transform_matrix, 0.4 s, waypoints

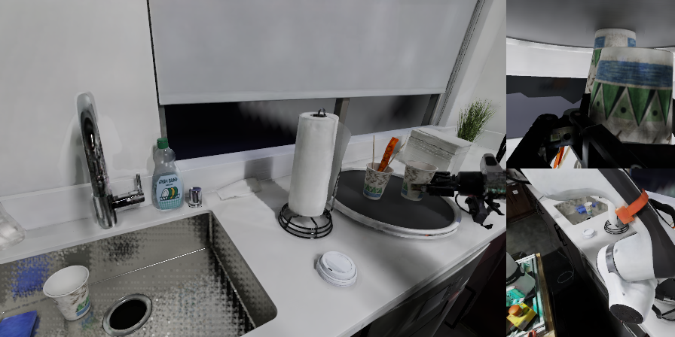R 599 -220 112, 78 56 -28, -59 81 -2, 72. Camera 143 553 461, 83 -36 -42, -37 -93 5
matrix: -0.217 -0.588 0.779 0.599 -0.176 0.809 0.561 -0.220 -0.960 -0.016 -0.278 0.112; gripper: 0.072

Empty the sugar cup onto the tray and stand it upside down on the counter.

matrix: -0.211 -0.655 0.726 0.592 -0.176 0.756 0.631 -0.217 -0.961 0.005 -0.275 0.118
